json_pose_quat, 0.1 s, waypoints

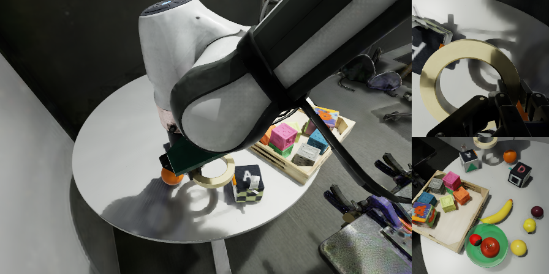R 437 462 146, -1 3 -100, 0 100 3, 20. Camera 164 528 547, 65 -25 -72, -44 -89 -9
{"arm": {"position": [0.437, 0.462, 0.146], "rotation": [0.006, -0.002, -1.000, -0.015], "gripper": 0.020}}

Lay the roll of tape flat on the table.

{"arm": {"position": [0.447, 0.493, 0.083], "rotation": [0.003, -0.008, -1.000, 0.001], "gripper": 0.000}}
